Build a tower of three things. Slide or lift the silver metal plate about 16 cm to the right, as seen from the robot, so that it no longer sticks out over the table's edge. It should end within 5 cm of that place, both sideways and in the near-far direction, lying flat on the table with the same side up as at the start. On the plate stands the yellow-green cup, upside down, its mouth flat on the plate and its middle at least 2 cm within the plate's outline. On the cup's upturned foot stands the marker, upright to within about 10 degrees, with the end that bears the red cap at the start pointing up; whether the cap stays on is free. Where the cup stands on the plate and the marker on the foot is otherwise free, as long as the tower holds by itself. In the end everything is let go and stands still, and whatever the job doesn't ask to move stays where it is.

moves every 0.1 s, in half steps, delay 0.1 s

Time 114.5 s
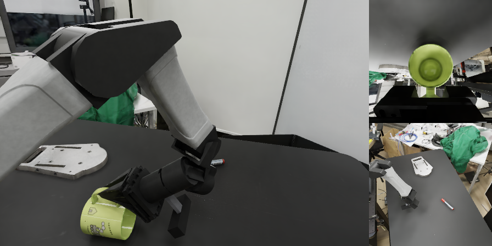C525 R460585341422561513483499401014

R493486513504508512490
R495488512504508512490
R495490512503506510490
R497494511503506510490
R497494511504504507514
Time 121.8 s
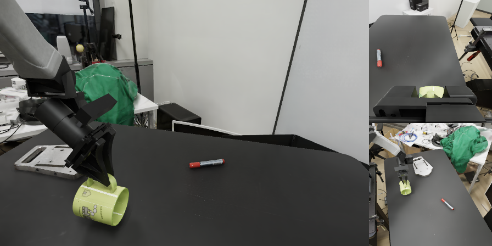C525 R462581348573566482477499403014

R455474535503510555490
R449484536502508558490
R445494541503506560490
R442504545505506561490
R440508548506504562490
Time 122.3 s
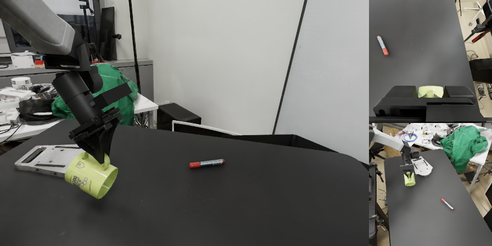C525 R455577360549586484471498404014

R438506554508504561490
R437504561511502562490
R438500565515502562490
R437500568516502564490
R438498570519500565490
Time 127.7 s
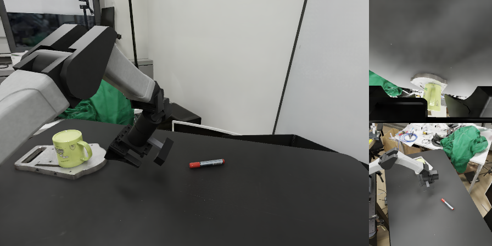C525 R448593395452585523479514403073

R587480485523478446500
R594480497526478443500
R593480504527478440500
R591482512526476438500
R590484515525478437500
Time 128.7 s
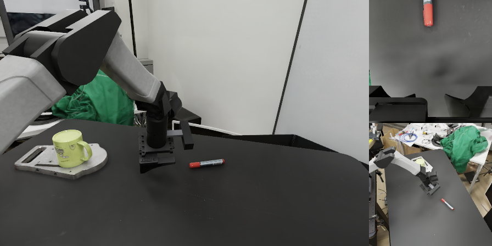C525 R473602392496594533521533408073

R592476532516486432500
R591470537516488432500
R587468539515490431500
R585470536513492432500
R577472533509494432500
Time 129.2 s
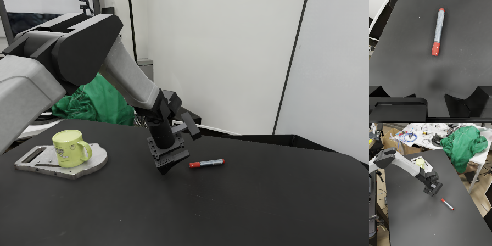C525 R487605395525589539540528413073

R573470531507496433500
R570470528505498434500
R565474515502502440500
R558480503498504446500
R549486494496506454500
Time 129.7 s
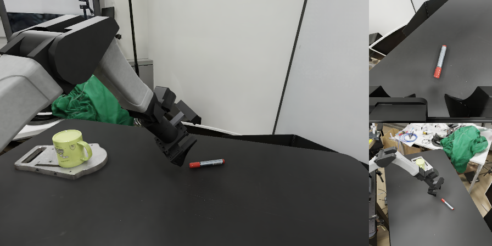C525 R499601401552572545551516416073

R535496490495506466500
R525500487495506473500
R518500483493506479500
R516500483492506481500
R514498483493504483500
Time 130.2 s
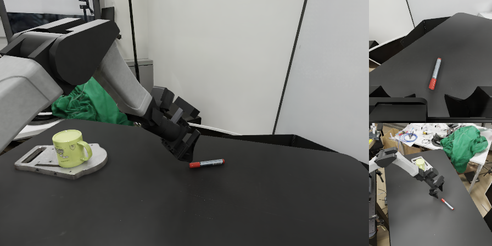C525 R506599401565562544552506415073

R514500483493504483500
R507504483493504488500
R503504485494504489500
R500506487496504493500
R497508486495504496500
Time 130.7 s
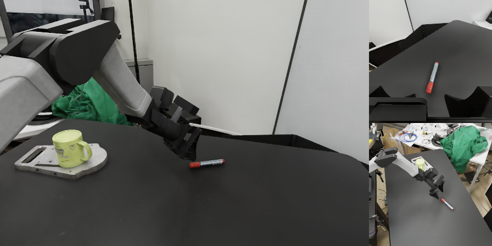C525 R509597401569558543552502414073

R495508487495504496500
R495508487495504496500
R494508489
R497504495
hold
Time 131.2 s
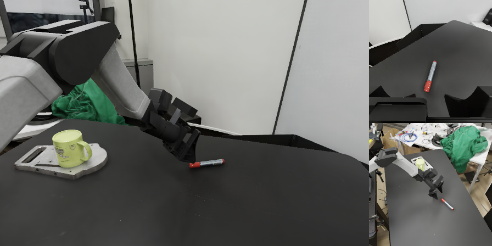C525 R508599399571558541551499414073

hold
hold
hold
hold
R522516511
R544532526
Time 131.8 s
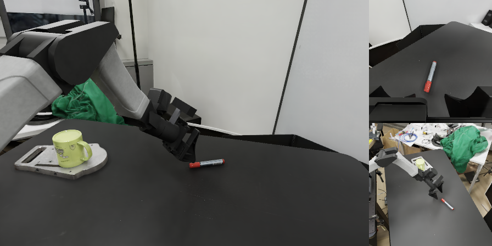C525 R508599399571557541550499414073

R553536535
R562532535499498503500
R560522527
R555518527498496505500
R541520521497494506500
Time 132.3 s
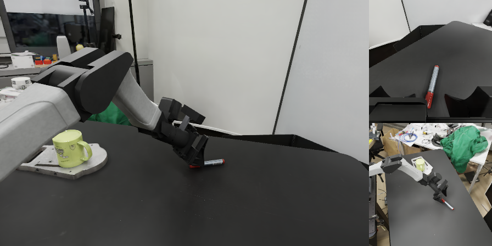C525 R517606406573555541549499413073

R522518511495494507500
R512522505493494508500
R511522503493494508500
R514520506497496506500
R516516505497496506500
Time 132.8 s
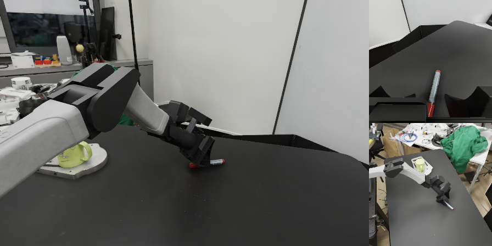C525 R522610409572555542551499414073

R517514502497498506500
R515510503497498506500
R513510502497498506500
R512512501497496506500
R509510500497496506500
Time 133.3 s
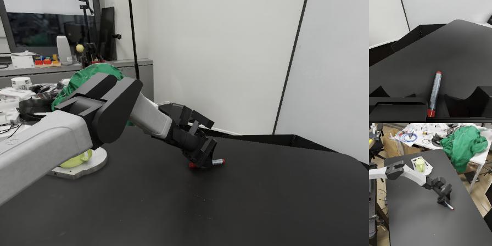C525 R524612410572555542550499414073

R507508496497496506500
R507504496497498506500
R506504494497498506500
R506506494497498506500
R506504494497498506500
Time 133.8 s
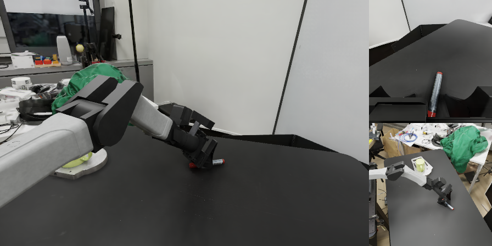C525 R524613411572555542551499414072

R504504495497498506500
R502506495
R498504496
R497504499
R496504500
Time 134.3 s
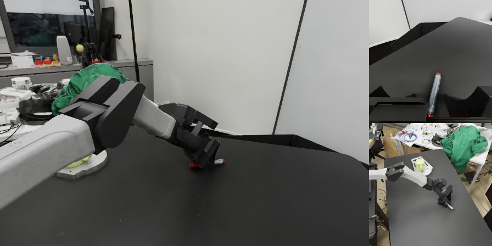C525 R525613410570557542552500414072

R497504499
R497504499
R497504499
R497504499
R497504499
R497504499
R497504499
R497504499
R497504499
R497504499
R497504499
R497504499
R497504499
R497504499500500500460
R497504499500500500460
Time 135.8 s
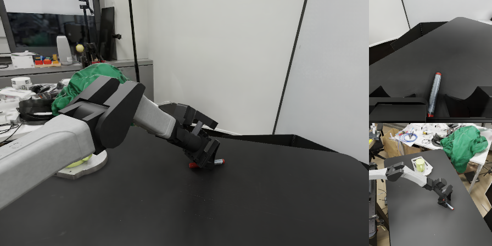C525 R525613410570557542552500414065

R501502497497500499460
R500502496497500499464
R500504496498500501484
R498504496498500501486
R498504496498500501487
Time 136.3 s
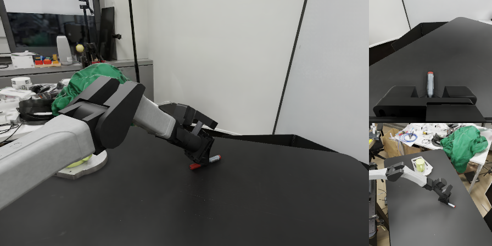C525 R525613411570557543552500415014

R498502496497500499487
R500482496
R500462496
R500434496
R500404496
R503406501
R508408511505502497490
R514410522511500494490
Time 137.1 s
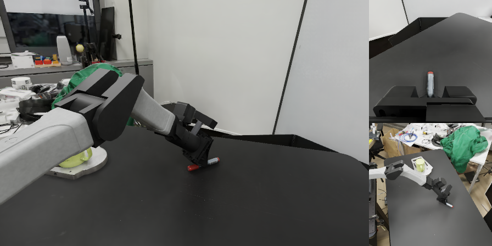C525 R523612407568562539552496415014

R516410525514500492490
R517410527514500492490
R515412528514500492490
R517414532516500491490
R516422530516500491490
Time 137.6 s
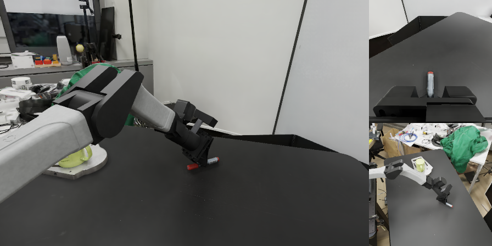C525 R523610407568563538552496415014

R512440523512500493490
R508470514509500495490
R503498505
R500514500
R499516498
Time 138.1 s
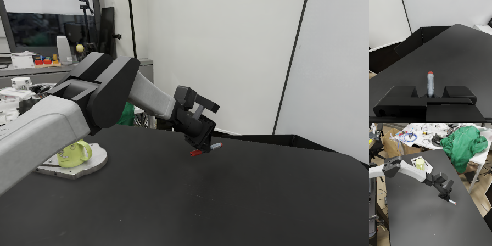C525 R525600410570558542552499415014

R501512502
R501512502
R500512500
R499514498
R498514496
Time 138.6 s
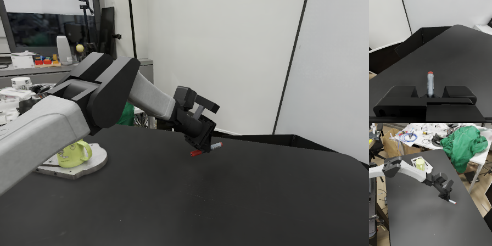C525 R525599411570557543552500415014

R498514496
R498516496
R498516496
R498514496
R498514496
R498510496
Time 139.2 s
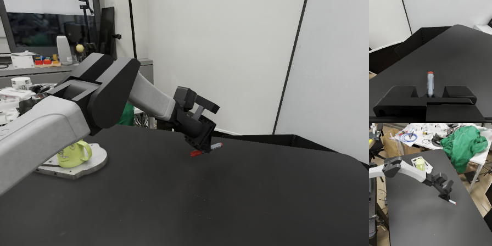C525 R525600410570557543552500415014

R499504498
hold
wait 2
R477486512503498510490
R453472523508496519490
R430464531511496528490
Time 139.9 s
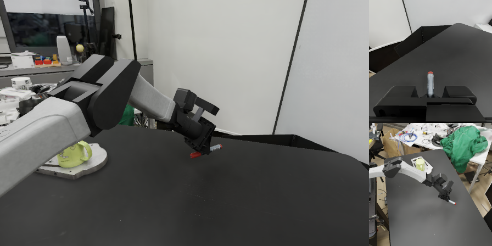C525 R525601410569558543552500415014

R413454538513496536490
R407440543515496535490
R405420547517498536490
R408402548520500537490
R420390545521502534490
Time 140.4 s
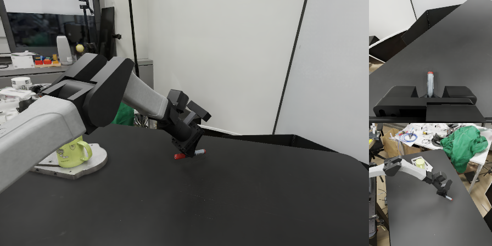C525 R509606413554571545554512416014

R419382544522504536490
R415382541520506537490
R416390534517506536490
R409394529515506537490
R404398524513506541490
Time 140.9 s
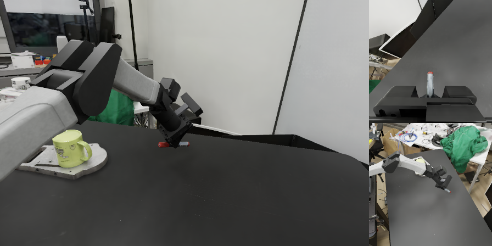C525 R495599418540578549548528417014

R410400519512506539490
R407400514510508540490
R406398512508510541490
R412398509507510537490
R407400505503510539490
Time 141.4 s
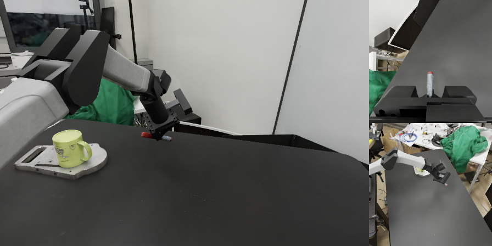C525 R479594420523583550539540417014

R404400499501510540490
R413400499502510538490
R411392500503512539490
R409386499501514540490
R417392497499512537490
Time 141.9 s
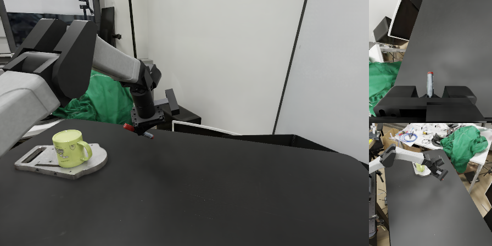C525 R464588419506588547526544414014

R413396490498514538490
R409394488496514539490
R420396486497514536490
R415398482493514538490
R412404475488516541490
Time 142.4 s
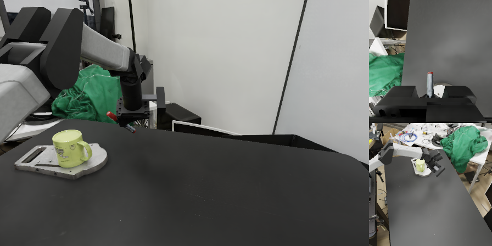C525 R449580419491589545512545412014

R423418471485514535490
R417418468481514537490
R413410465481516540490
R428408473486514533490
R424400473485516535490
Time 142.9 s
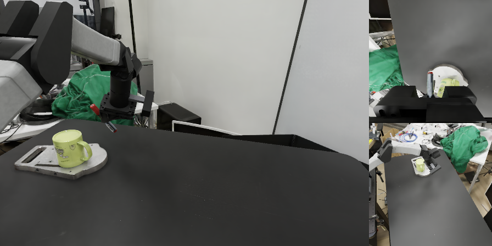C525 R436576414475590536497536407014

R419398469481518537490
R435412472485516531490
R429418466480516534490
R425424461475516534490
R440432464478516528490
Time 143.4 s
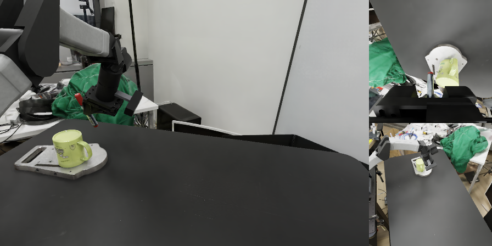C525 R424568412461587530484526405014

R440438464477514528490
R443440465478514526490
R447442469479514525490
R458446473484512520490
R467454477486510517490
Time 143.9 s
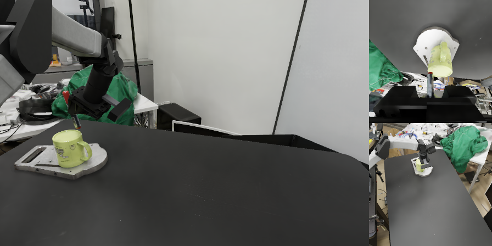C525 R414567407450584522476510404014

R477458483491510512490
R481460485494508510490
R482462487497506506490
R481460494499506507490
R481458499503506505490
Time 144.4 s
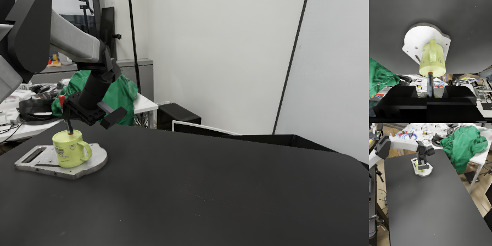C525 R411570404446583516472500404014

R483458502506504506490
R486454503506504503490
R488454504505504502490
R491454505505504502490
R490454503505504502490
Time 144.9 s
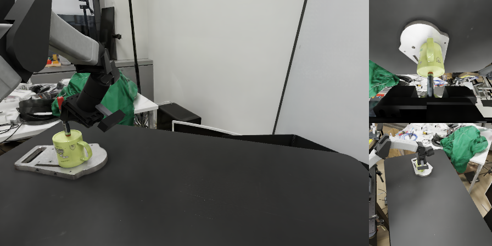C525 R410571404444582516471498404014

R493454504507502501490
R492454502507502501490
R493456504507502501490
R496462505505502502490
R498478505
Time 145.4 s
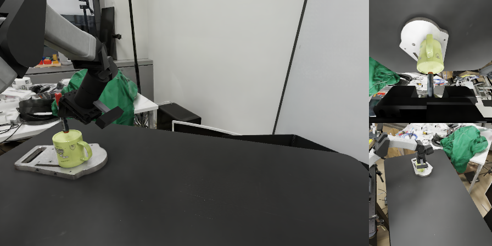C525 R409566404444581517470500405014

hold
R500508500
R502508499
R502506499
R500506500
R502506499
R502506499
R502506499
R502506499
R502506499
R500506500
R500506500
R500506500
R500506500
R500506500
R500506500
R500512500499500498490
R498518501
R498524501498500496490
R498528501
R496532502499500494490
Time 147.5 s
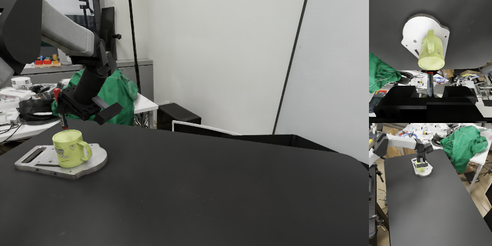C525 R409565404444581518470500405014

R496526502
R496528502
R498534501
R500540500
R501546497497500495490
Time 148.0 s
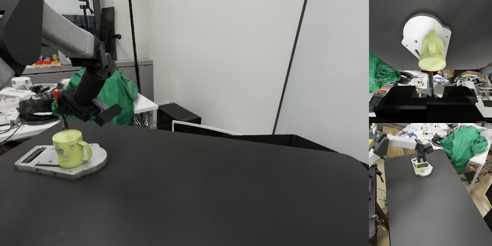C525 R408566405444580519470502405014

R501548493495500496490
R501548493495500496490
R500542491495500496490
R501534493497500495490
R501530493497500495490
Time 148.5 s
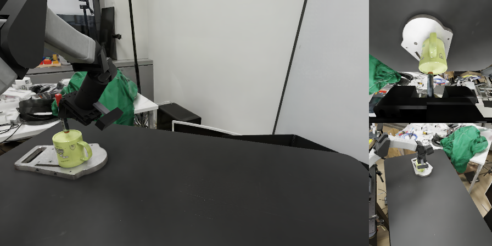C525 R408569405444580519470502405014

R501528493497500495490
R500528491495500496490
R500528491495500496490
R500524491495500496490
R500518496
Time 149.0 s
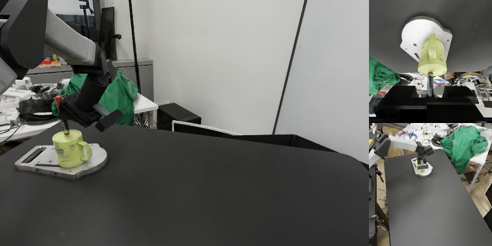C525 R408570405444581519470501405014

R500500500500500500490
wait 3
R500500500500500500533
R500500500500500500533
R500500500500500500529
R500498500500500500508
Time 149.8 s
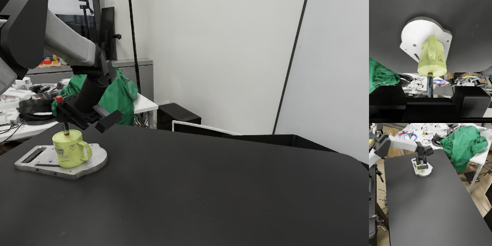C525 R408571405444581519470501405043

hold
hold
hold
hold
R512492496501500502528
R525488491500500500528
